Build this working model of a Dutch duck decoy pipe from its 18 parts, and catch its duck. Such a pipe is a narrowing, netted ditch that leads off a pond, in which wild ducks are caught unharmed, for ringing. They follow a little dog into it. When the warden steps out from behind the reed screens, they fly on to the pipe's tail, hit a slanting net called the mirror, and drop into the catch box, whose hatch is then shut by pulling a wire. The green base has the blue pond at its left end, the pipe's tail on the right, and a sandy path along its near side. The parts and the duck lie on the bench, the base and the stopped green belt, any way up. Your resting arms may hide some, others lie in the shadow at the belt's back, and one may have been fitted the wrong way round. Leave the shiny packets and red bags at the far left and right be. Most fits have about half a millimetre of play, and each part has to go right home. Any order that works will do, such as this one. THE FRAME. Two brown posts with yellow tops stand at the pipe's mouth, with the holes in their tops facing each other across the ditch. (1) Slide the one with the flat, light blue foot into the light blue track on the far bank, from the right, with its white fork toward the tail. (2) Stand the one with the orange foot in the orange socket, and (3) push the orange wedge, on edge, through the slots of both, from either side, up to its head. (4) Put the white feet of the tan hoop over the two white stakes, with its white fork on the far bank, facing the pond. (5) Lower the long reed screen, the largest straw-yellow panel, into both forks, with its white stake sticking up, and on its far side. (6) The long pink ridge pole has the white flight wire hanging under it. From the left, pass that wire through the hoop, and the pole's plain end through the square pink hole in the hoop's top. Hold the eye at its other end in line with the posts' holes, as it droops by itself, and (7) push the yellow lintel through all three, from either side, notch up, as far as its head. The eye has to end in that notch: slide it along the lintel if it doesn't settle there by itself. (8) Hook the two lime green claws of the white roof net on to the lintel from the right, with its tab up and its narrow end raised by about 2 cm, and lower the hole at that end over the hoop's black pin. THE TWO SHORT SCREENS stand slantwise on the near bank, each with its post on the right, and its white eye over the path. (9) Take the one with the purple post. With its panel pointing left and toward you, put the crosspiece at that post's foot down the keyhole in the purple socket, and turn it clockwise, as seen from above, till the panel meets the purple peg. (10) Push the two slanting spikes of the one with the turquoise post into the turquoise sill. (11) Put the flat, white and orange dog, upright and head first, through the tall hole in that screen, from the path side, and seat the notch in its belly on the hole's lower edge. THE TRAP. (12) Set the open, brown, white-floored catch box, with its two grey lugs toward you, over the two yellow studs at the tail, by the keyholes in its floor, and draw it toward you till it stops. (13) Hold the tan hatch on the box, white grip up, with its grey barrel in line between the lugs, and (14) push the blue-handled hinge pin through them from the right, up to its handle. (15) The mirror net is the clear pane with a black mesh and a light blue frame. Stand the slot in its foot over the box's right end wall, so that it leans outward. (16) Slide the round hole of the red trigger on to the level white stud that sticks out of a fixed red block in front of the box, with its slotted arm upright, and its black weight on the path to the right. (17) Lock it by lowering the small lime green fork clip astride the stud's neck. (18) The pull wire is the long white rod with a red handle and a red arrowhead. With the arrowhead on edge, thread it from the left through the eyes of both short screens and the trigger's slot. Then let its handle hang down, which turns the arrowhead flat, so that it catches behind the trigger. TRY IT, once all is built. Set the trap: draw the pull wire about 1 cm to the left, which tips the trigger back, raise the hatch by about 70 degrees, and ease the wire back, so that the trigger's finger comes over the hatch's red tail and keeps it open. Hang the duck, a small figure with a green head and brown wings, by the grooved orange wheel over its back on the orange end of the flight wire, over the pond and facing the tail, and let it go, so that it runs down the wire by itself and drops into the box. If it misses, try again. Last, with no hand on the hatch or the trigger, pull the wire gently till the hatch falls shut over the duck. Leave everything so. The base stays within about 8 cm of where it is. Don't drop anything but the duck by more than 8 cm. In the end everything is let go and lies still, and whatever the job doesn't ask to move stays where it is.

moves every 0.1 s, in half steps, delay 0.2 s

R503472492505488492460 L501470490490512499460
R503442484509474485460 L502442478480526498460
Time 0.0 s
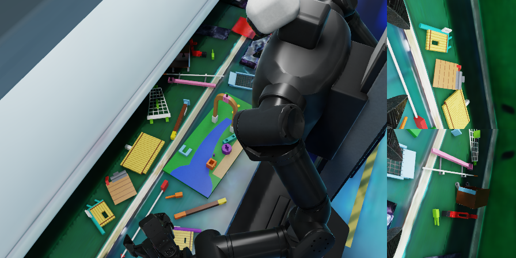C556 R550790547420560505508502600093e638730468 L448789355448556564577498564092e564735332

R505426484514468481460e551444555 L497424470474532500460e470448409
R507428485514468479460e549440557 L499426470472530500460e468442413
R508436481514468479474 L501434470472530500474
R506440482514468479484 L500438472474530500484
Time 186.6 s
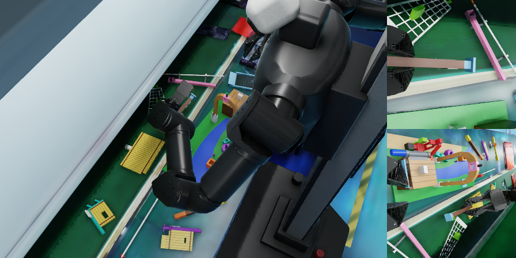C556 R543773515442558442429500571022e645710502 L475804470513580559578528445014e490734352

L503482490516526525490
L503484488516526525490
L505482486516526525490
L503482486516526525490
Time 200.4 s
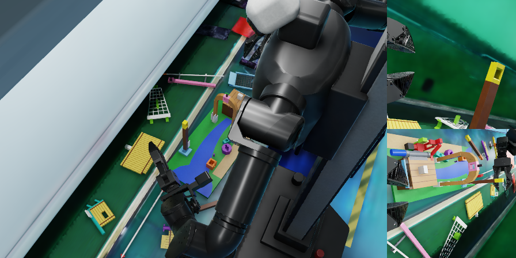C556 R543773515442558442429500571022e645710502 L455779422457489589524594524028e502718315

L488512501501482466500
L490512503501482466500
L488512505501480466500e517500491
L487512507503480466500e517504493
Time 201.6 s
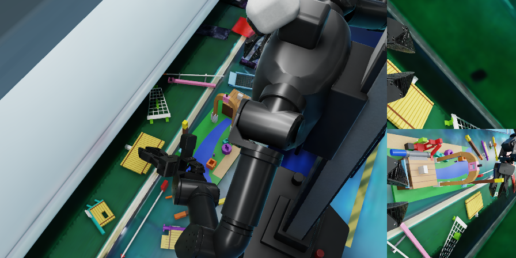C556 R543773515442558442429500571022e645710502 L445790424429533563568556547028e506720314

L476514524503476470500e511540533
L476514526505476470500e511544539
L474512526507476470500
L474514526505476470500
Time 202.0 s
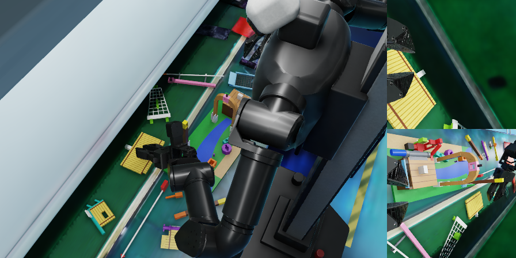C556 R543773515442558442429500571022e645710502 L441795427429549551570539559028e507726319

L472516526502474472500
L471516528504474472500
L473518528506474472500
L479508516503484484500
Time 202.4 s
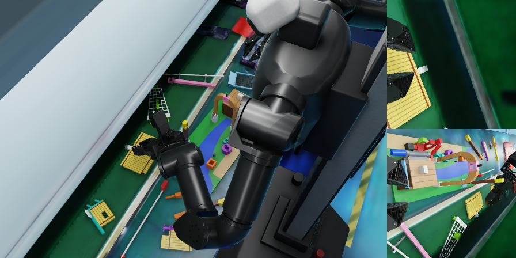C556 R543773515442558442429500571022e645710502 L438800432434563541566522572028e507734329

L485506515503486486500
L487514513501484484500
L484512517503482484500e505524553
L489506511503488490500e507516535
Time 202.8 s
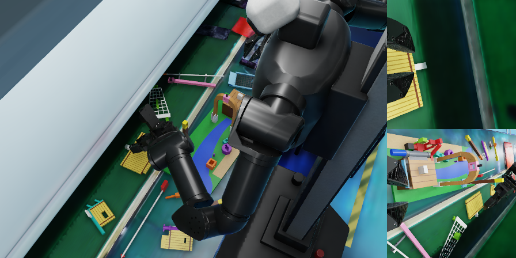C556 R543773515442558442429500571022e645710502 L435803435439571534558512580028e507739339

L493506509503490490500
L493508507503490490500
L491506509503490492500
L493506507501492492500
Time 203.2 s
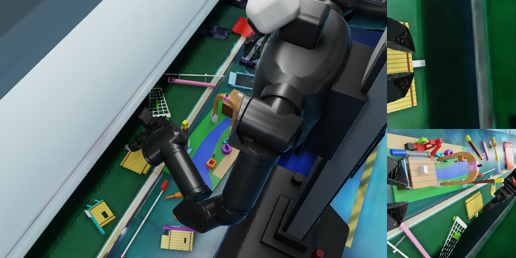C556 R543773515442558442429500571022e645710502 L433804438442576530552506585028e507742346

L495506508501492490500
L493506507503490490500
L493504505503494494500
L498502502
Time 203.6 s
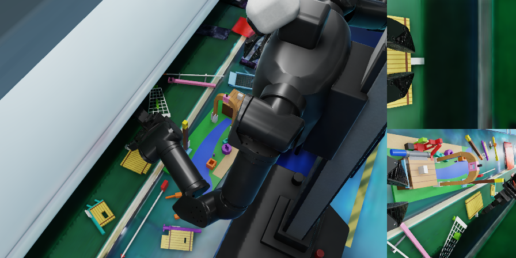C556 R543773515442558442429500571022e645710502 L432806439445579528547502588028e507744351

hold
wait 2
L488518503495496488500
L477532506492494479500
L467528509492494479500
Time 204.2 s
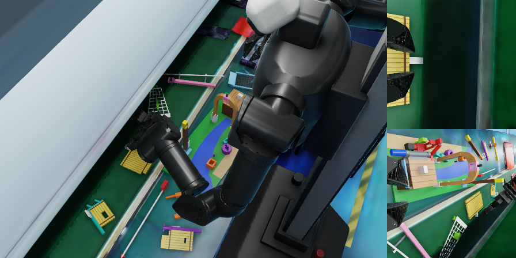C556 R543773515442558442429500571022e645710502 L432807440448581527546500589028e506744354

L480516504495496488500
L488514503493498485500
L494520501490500481500
L488516503490498481500
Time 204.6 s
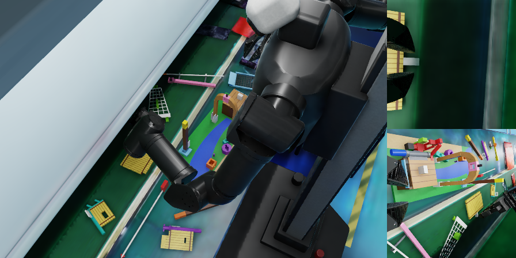C556 R543773515442558442429500571022e645710502 L428812441458588521543499590028e499742363

L492512501493498487500
L496510502495498488500
L498512500493500487500
L496510502493500487500
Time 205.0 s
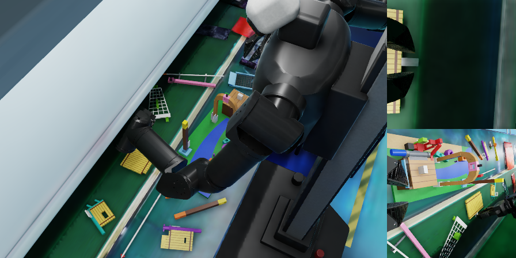C556 R543773515442558442429500571022e645710502 L427816441468594515542500591028e493738371

L498510502493500487500e462468525
L500510502493500485500e462464527
L493508493493500491500
L496502498
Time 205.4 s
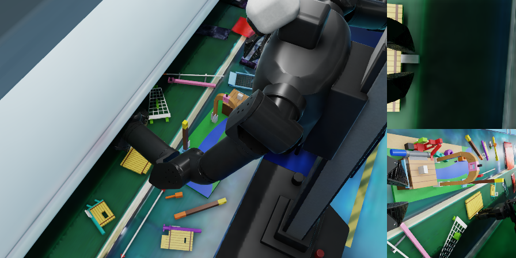C556 R543773515442558442429500571022e645710502 L428818441478597512542499591028e487734376

hold
L502502500498500500485
L502502500498500500485
L502502500500500500488
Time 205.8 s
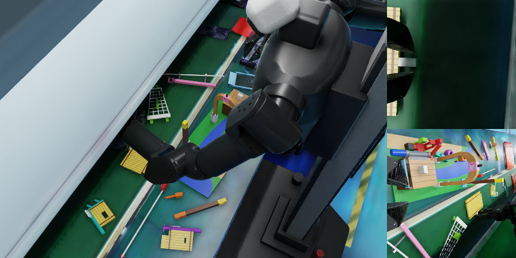C556 R543773515442558442429500571022e645710502 L427818441481598509542500591026e485731378

L500500498500500500495
hold
hold
hold
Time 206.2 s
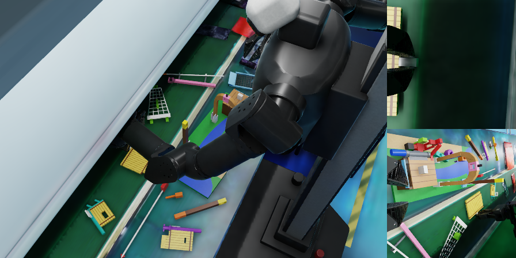C556 R543773515442558442429500571022e645710502 L427818441481598509542500591014e485731379

hold
L498500500500500500492
L498500500500500500492
L500500500500500500493
L500500500500500502493
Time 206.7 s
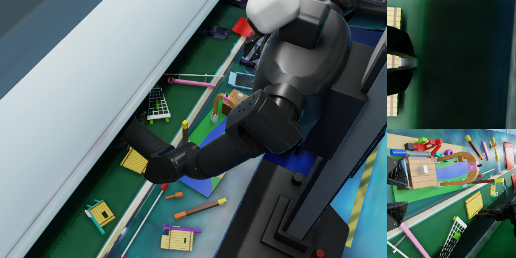C556 R543773515442558442429500571022e645710502 L427818441481598509542500591013e485731379

L500500500500500502493
hold
hold
hold
